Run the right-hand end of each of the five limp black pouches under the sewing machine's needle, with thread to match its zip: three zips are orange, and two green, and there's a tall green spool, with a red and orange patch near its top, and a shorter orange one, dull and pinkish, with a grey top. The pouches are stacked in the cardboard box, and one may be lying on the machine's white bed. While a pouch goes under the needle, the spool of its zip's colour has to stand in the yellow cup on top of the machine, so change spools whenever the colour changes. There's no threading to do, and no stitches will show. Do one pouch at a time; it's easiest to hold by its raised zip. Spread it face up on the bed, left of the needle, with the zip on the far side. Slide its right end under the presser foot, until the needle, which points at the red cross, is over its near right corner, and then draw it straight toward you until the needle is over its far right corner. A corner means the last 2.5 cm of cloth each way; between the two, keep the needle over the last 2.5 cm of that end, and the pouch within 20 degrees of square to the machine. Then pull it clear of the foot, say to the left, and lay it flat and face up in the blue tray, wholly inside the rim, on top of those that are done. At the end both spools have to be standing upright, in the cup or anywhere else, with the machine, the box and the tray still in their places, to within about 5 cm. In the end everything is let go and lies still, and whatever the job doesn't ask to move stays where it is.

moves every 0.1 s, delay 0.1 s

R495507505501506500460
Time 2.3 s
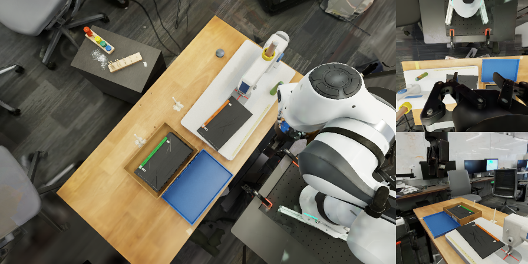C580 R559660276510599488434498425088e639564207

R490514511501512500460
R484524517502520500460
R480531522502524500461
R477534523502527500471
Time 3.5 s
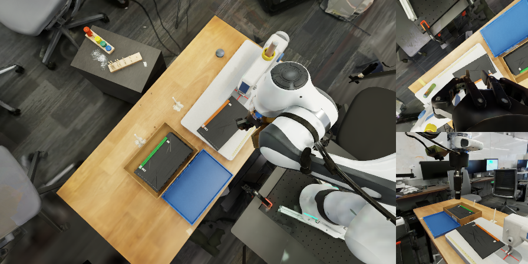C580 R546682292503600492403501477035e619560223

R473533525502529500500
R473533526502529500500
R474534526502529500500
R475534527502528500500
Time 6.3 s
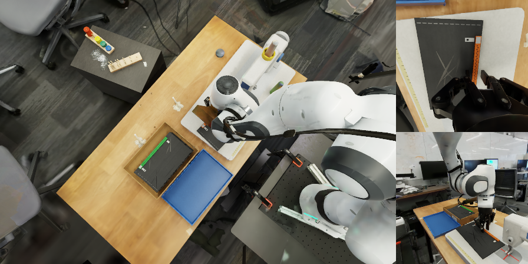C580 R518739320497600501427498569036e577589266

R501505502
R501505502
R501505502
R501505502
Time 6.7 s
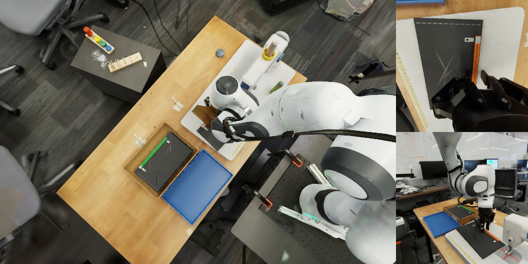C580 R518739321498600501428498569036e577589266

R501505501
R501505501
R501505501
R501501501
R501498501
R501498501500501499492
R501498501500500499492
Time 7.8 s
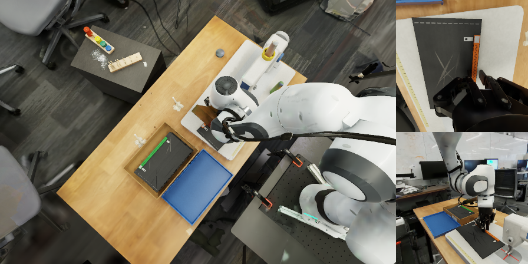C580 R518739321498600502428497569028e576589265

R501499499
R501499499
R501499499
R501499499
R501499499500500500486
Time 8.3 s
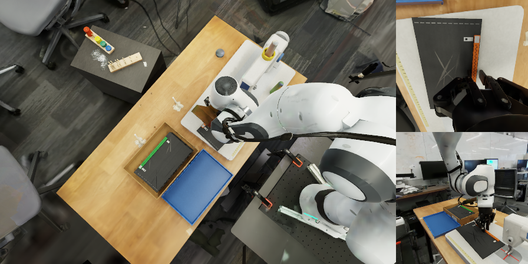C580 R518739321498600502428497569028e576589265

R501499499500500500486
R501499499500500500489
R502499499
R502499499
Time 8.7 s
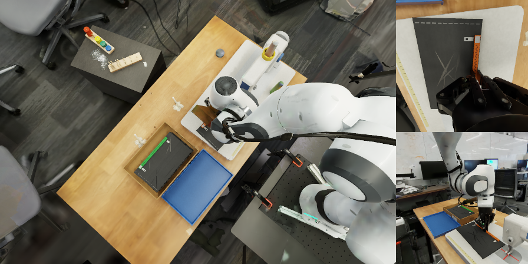C580 R518739321498600502428497569013e576589265

R502499499
R502499499
R501499499
R502499499
R502499499
R501501499
R501503499
R501503499
R501503499
R501503499
R501503499
R501503499
R501503499
R501503499500500500486
R501503499500500500486
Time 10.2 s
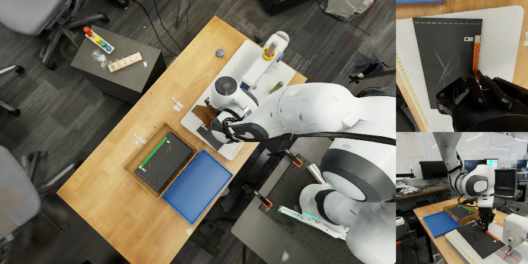C580 R518739321498600502428497569013e576589265

R501503500500500500488
R501503500500500500488
R501503500500500500488
R501503500
R501503500
R501503500
R501503500
R501503500
R501503500
R501503500
R501503500
R501503500
R501503500
R501503500
R501503500
R497497503499499499490
R494491506499497499490
R485492515499495499490
R475493524499493499490
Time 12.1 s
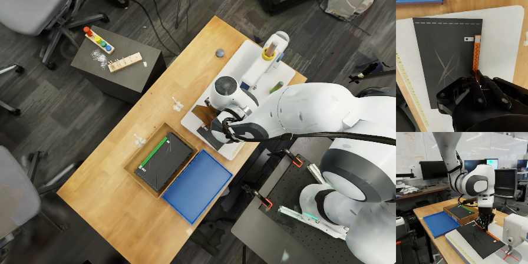C580 R518739321498600502428498569012e576589265

R467494532499492499490
R462497536498491499490
R469498530498493499490
R475499530498494500490
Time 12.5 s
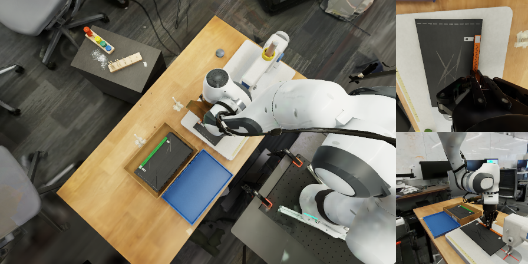C580 R513738327501600501424500566012e574592267

R481499530499494500490
R486498526499495501490
R493496526499496501490
R498496524499497501490
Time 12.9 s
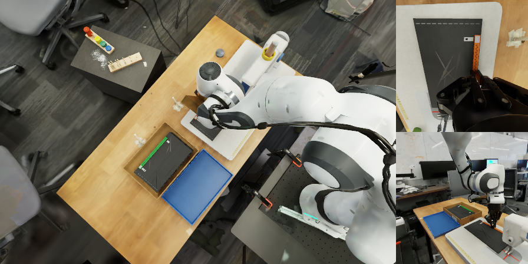C580 R509739332501600501423500563012e572597270

R501495522499497501490
R501495519499497501490
R501495517498497501490
R500495515498497501490
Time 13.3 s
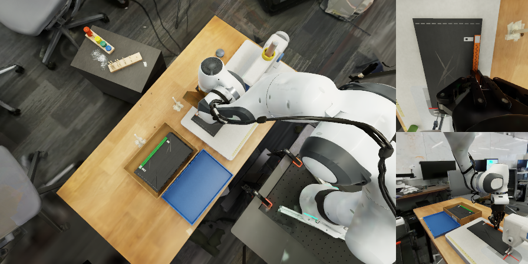C580 R510739337501600501422500563012e573598272

R500495515498497501490
R500495515
R499495513
R497495510
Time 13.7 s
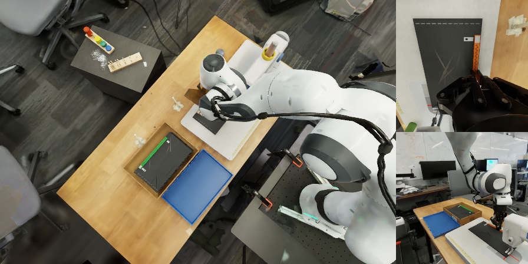C580 R512739340501600501422501563012e573598273

R496495508
R495495507
R495495506
R495496506
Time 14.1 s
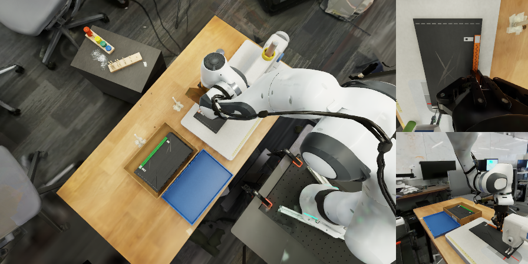C580 R512739341502600501422501562012e574599273

R494496503
R495498500
R496499498
R497500497
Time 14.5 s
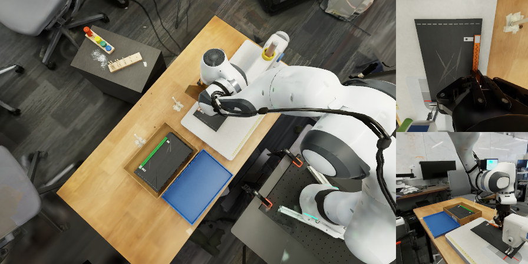C580 R512738343501600500420501561012e574599274

R499500497
hold
hold
hold
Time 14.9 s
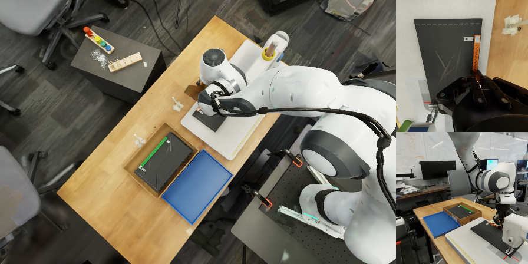C580 R511738342500600499421501561012e574599274

hold
R509497493
R517494487
R527494480
R534493474
R539493471
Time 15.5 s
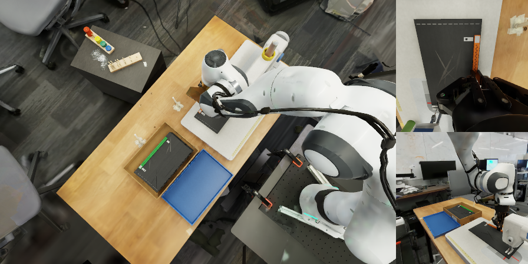C580 R514738340501600498421502561012e575598274

R539493470
R532492476
R529493478
R525493481
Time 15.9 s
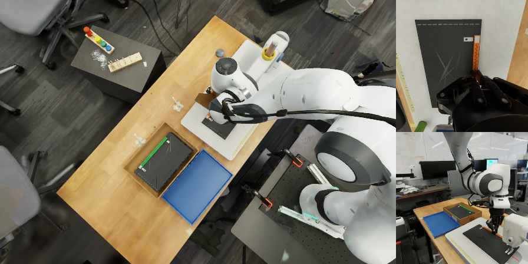C580 R523739333501600497421503561012e578592272

R523494483503500501490
R521494485503500501490
R518494489
R516495491
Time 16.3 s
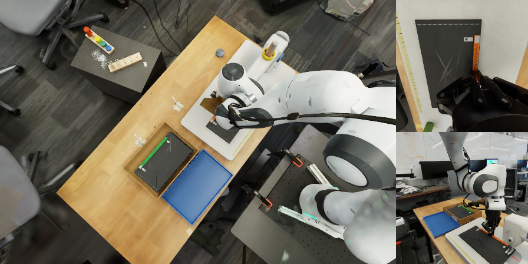C580 R527739328501600497421503561012e580589270

R515495493
R515495493
R515496493
R516496493
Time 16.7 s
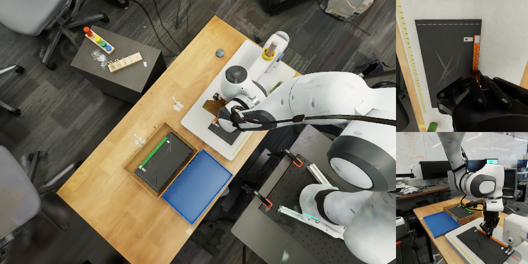C580 R529739326501600497421502561012e581588269

R515496493
R513496495
R511496496
R509496498
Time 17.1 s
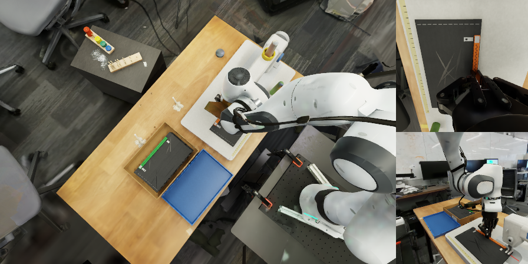C580 R531739325501600498421502561012e582587268

R508496499
R507496499
R507496499
R507496499
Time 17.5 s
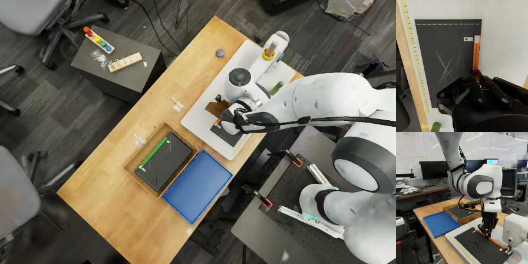C580 R532739325501600498421502561012e582586268

R505496500
R501496500
R498496500
R496497501
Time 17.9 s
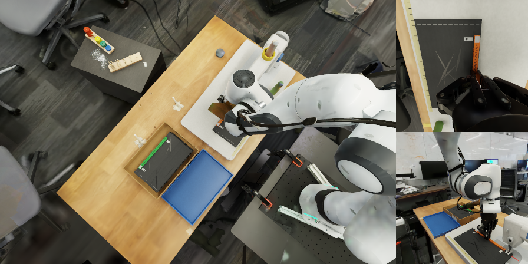C580 R534738324500600499421501561012e583585267

R496499501
R497500501
R498500501
R498500501
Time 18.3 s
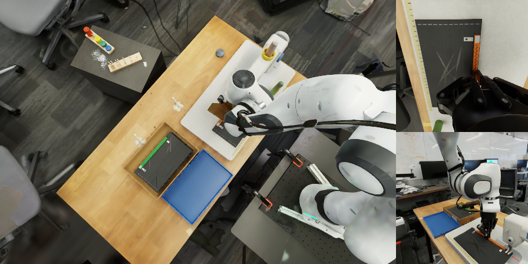C580 R534738324500600500420501561012e583585267

R498500501
R498500502
R498500502
R499500502
R499500502
R499500502
R499500502
R499500502
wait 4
R494501491
R489501482
R482498470
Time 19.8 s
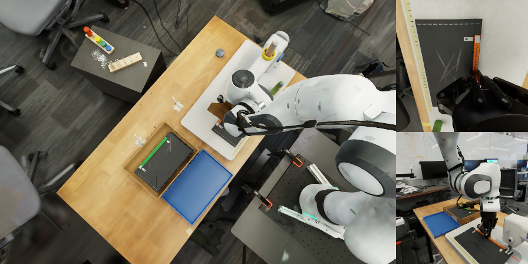C580 R533737324500600500421500561012e582585266

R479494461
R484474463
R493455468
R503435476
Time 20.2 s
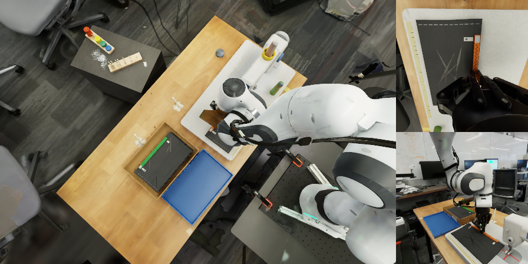C580 R525736317500600500420500560012e579584263

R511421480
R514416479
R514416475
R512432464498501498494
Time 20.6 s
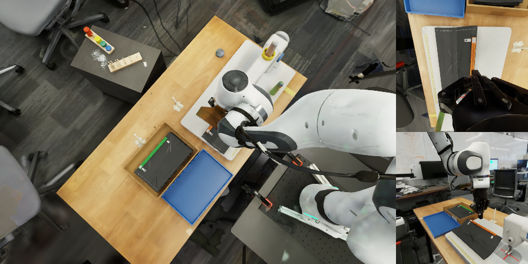C580 R522717315499600501420499560005e587574254

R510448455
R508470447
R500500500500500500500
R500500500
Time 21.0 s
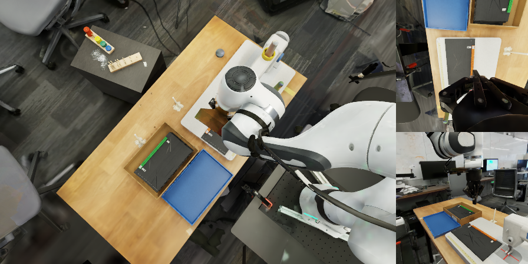C580 R521697305499600501421498561000e598566242

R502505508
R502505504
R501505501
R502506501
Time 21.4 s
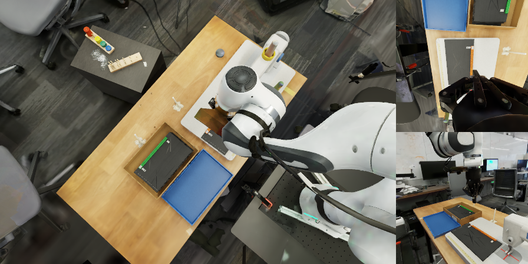C580 R521696306498600501421498562000e598566242

R502506501
R502516504499499499536
R502525508499499499536
R502536513500499500532
R500544518500498500523
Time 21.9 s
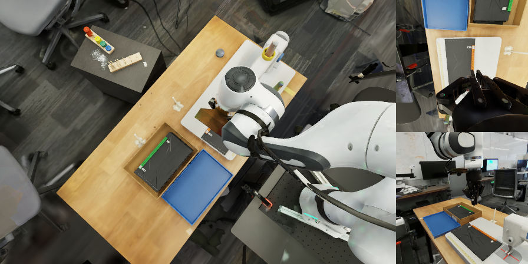C580 R522699307499600501421499562017e597567243

R500548520500498500514
R499550520
R499550519
R498550517500497501500
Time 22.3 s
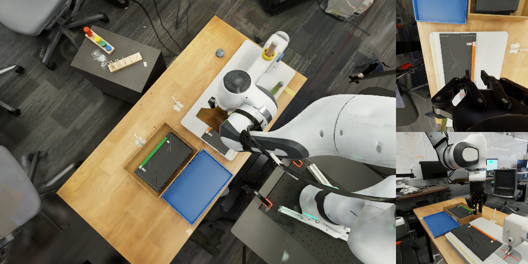C580 R523710311500600501421499562035e591570249

R498550514
R498547511
R497536508
R497531506
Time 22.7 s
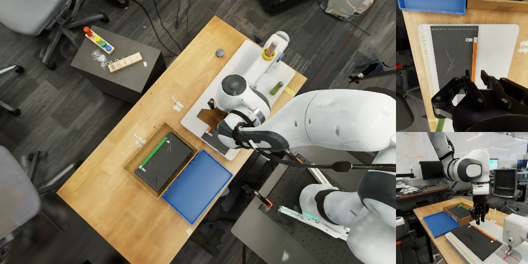C580 R523724314499600501421499561035e584577256

R497526505
R498523504
R499521503
R499518503
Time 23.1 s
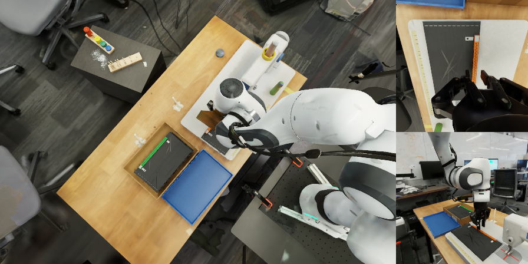C580 R523732315500600501421499561035e580582260

R499516502
R499514502
R499513502
R499513501
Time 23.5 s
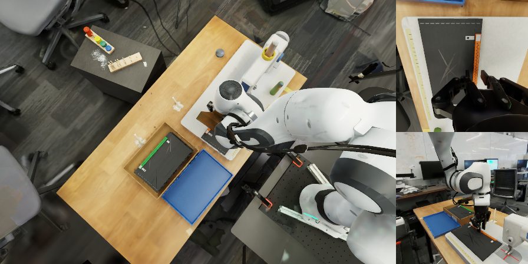C580 R522736316500600501421499561035e578585262

R499512501
R499510501
R499507501
R499505501
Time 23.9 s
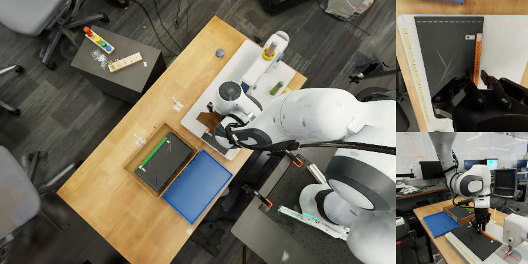C580 R522739316500600501421499561035e577586263

R500503501
R500503500
R500503500
R500503500
